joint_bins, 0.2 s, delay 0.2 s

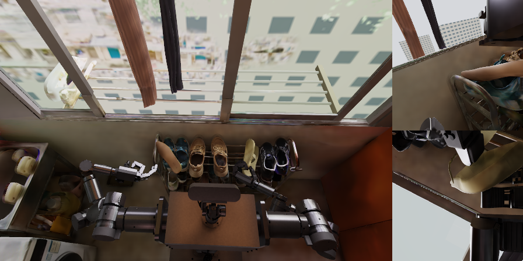R joints -112 56 -148 129 -27 -22 102, 399 -243 136, 91 -41 -6, -42 -90 -13, 17, tips -64 -79 127, -69 -115 136, -34 -106 113, -5 -90 64. L joints -81 -47 -128 90 -113 -124 -12, 364 428 184, 92 2 -38, 3 -100 3, 129, tips -62 47 147, -95 192 126, -74 219 119, -11 105 32. Camera -141 36 1354, 54 4 -84, 4 -100 -2

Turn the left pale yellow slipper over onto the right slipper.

145 134 102 135 124 77 120 32 128 128 128 128 128 128 128 128 128 128 128 128 128 128 128 128 128 128 128 255 128 128 128 128 128 128 128 128 128 128 128 128
